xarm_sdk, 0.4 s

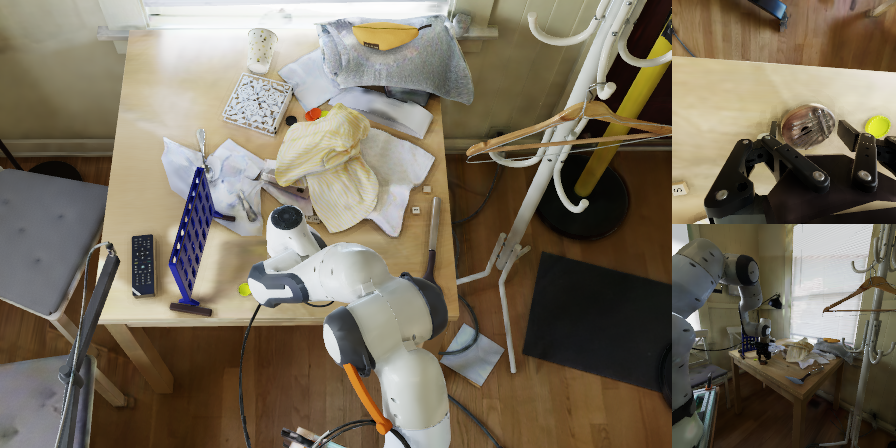R 384 460 15, -7 2 -100, -46 89 5, 79. Camera -254 72 1835, 42 17 -89, 38 -93 0
arm.set_servo_cartesian([384.3, 460.1, 15.0, 176.9, -3.2, -152.3])
arm.set_gripper_position(761)

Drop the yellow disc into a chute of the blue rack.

arm.set_servo_cartesian([383.0, 460.7, 32.2, 176.9, -3.2, -151.4])
arm.set_gripper_position(781)
